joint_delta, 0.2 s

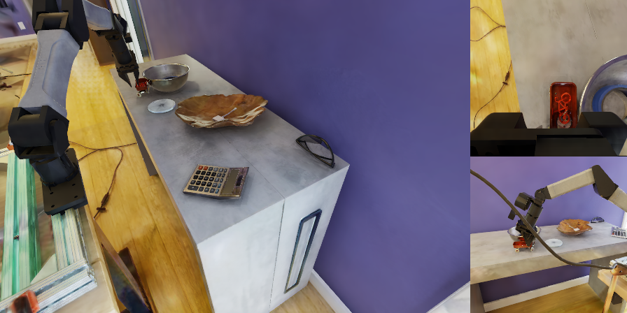R joints 60 149 128 -42 -4 -15, 287 493 54, 17 43 -89, 96 -27 6, 26. Camera 118 -530 433, 41 65 -64, 83 -56 -4

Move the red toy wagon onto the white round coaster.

R502511499529507504501
